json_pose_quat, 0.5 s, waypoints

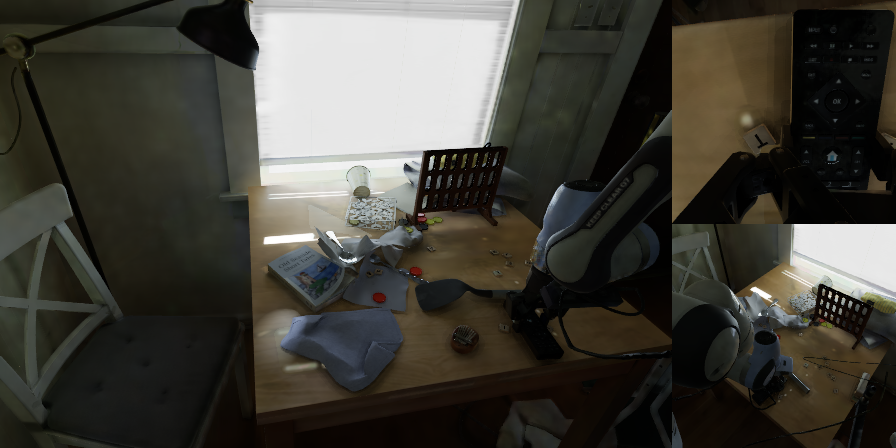R 392 -141 17, -1 -1 -100, 65 76 -1, 55. Camera 282 607 646, 58 -62 -53, -72 -70 3
{"arm": {"position": [0.392, -0.141, 0.017], "rotation": [0.002, -0.348, -0.937, 0.003], "gripper": 0.055}}

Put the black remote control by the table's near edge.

{"arm": {"position": [0.394, -0.142, 0.014], "rotation": [-0.003, -0.345, -0.938, 0.001], "gripper": 0.074}}
